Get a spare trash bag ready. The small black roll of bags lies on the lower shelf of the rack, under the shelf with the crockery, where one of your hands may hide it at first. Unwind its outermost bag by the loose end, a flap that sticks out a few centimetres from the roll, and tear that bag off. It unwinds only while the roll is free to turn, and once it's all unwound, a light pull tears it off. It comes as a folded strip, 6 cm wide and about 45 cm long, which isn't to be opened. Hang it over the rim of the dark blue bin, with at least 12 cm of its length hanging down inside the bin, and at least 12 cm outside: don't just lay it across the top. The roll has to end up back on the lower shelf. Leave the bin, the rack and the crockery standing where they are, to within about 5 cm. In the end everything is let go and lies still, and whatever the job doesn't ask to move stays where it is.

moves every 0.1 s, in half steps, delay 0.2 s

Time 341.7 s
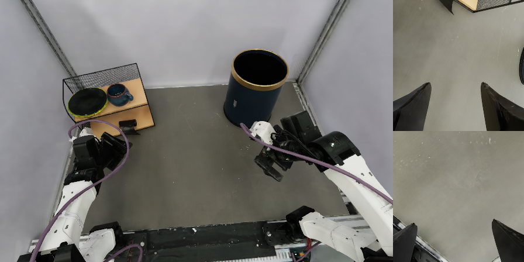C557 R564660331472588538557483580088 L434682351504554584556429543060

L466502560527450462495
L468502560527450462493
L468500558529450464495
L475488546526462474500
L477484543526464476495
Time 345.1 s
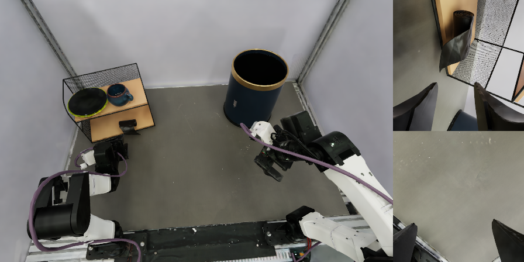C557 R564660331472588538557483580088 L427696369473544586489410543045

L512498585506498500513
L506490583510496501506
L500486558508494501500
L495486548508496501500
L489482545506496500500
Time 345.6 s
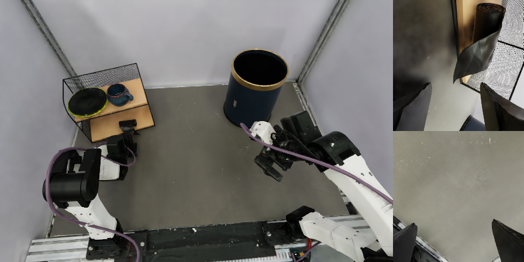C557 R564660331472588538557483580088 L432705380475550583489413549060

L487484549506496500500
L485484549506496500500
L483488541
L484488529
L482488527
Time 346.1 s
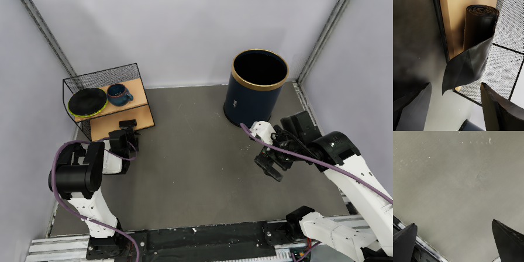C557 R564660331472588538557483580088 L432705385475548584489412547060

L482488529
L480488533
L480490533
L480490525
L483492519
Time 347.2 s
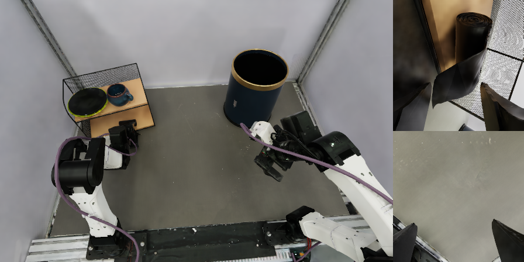C557 R564660331472588538557483580088 L431705390474547584488412546060

hold
hold
hold
hold
hold
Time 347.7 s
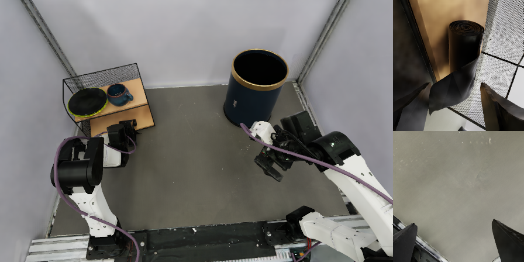C557 R564660331472588538557483580088 L429704391473547584488412546060

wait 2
L502492496508502503492
L505486492516502505492
L505480488524500506484
L505480482528500508489
L505482486527500510480
L503478492531500510487
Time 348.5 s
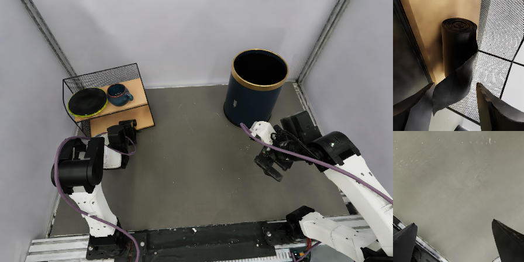C557 R564660331472588538557483580088 L430703391473542587488409541047

L502476500529500510479
L502476504527500510487
L502478502520498507473
L502478498514498507481
L502482494510498505489
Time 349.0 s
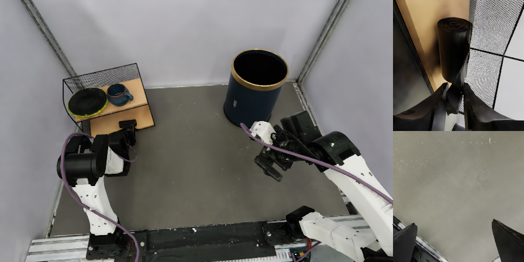C557 R564660331472588538557483580088 L430702391473530591491405529015

L503488492506498504500
L503490492506498504500
L503494490
L505496490
L505500492
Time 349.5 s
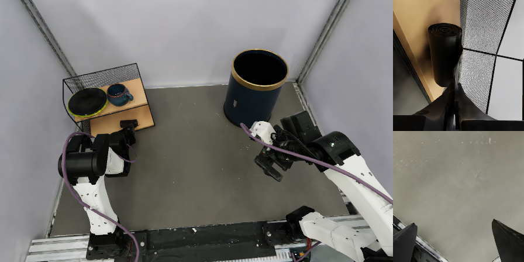C557 R564660331472588538557483580088 L429700392472526593492403524003

L502500496
hold
hold
hold
hold
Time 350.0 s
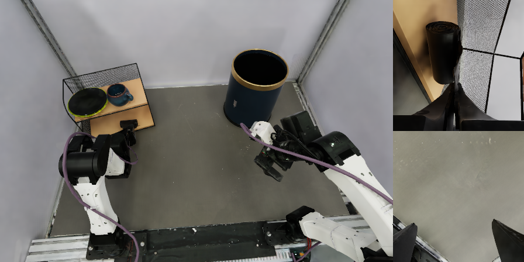C557 R564660331472588538557483580088 L429700391471524593494403523003

hold
L507498484496502500498
L512492469
L517486455494502498498
L517468453496500498498
L517460457
L515466455498498496498
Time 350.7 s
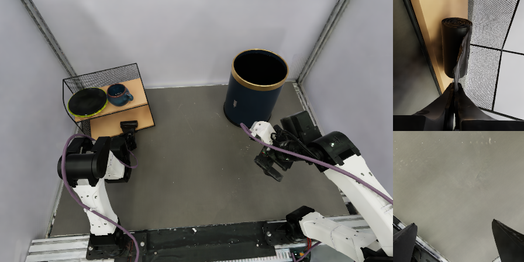C557 R564660331472588538557483580088 L431702385472528592494404527003

L513476451494498496498
L513480451492496495498
L521466451490496493498
L525460454490496493498
L533452452486498493498
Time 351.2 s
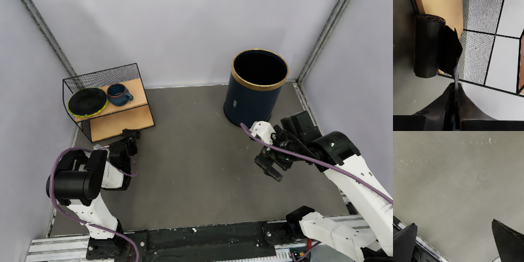C557 R564660331472588538557483580088 L435695376473528592495404528003

L536452450482498493498
L523476461480496493498
L523480461476494494498
L527480464474494494498
L522476471478494494498
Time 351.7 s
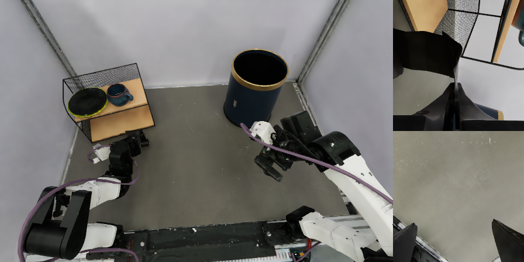C557 R564660331472588538557483580088 L443682368476529593494404529003

R475486510501494510500 L524454476484496495498
R449472519503486520500 L520456475484494495498
R432460527502482526500 L518460473482494497498
R415442536508478535493 L522444473484494495498
R405430542511476539493 L520434475486494495498
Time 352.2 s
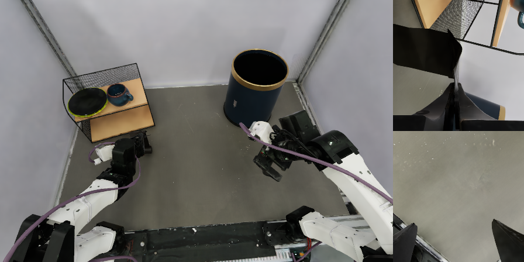C557 R561660331468588535555488583088 L450675363478538590494408538003

R407430538513476541495 L515434479486494495498
R405430538511474541500 L511430479486494497498
R403430537511474543500 L509428479486494497498
R405430538511474541500 L508428478486494497498
R403426537511474543493 L509422479488494497498
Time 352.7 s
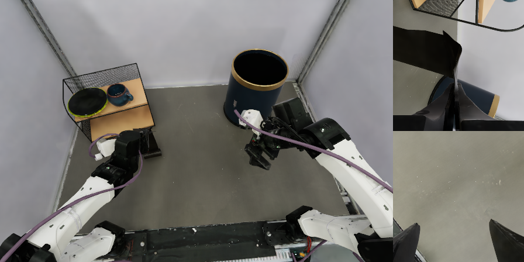C557 R549654337450581532547495588082 L456663360480542588494409542003

R401422535511474543493 L508420476488494497498
R405422534511474543495 L508422478488494499498
R403422533511474545500 L508424478488496499498
R404420531511474545500 L507428480486496501499
R406420532511474543500 L505436480486496501499
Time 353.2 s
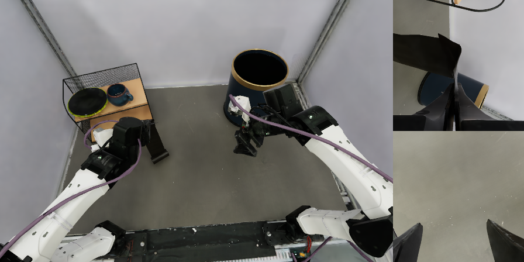C557 R535647344432569525536501593076 L461646358483545588493411545002

R404416531511474545493 L508432478486496501499
R404414531511474545493 L508432476486494501499
R410416528511474545495 L506434476486494501499
R408414528511474545500 L504432476486494501499
R408412528513472545500 L502434476484494501499
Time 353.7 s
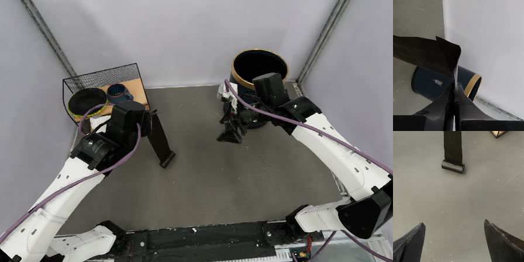C557 R521641350417553516523506597070 L466631356485548586494412548002

R412412526513474543500 L500438476486494501499
R410410526513472545493 L498444478486494503499
R414412522511472545493 L492452477488494503499
R418412520511474543495 L487458479488494503499
R439424514512480535500 L485476481490492503499
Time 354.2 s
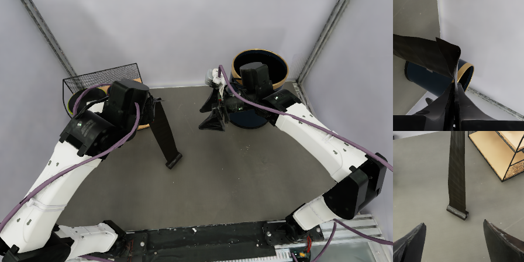C557 R506634357406534506509508599066 L471615355488551585494414551002

R449428509512482531500 L483484483490492503499
R457430507512484527500 L483490485492492503499
R459432507510484525500 L483486489494494504499
R461442507510486523500 L483486489496494502499
R470452504509488519500 L483486489496494502499
